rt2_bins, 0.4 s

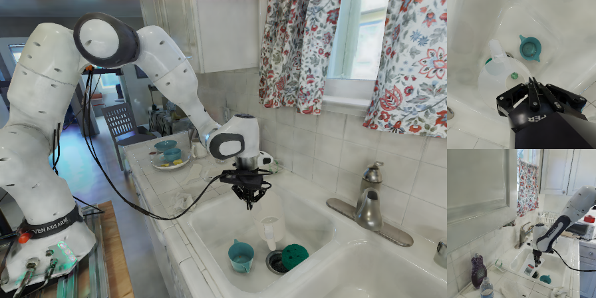R 572 -143 11, 1 -3 -100, -54 84 -3, 3. Camera 171 -684 532, 46 80 -39, 85 -52 -8

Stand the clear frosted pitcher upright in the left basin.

0 140 135 133 107 155 166 255
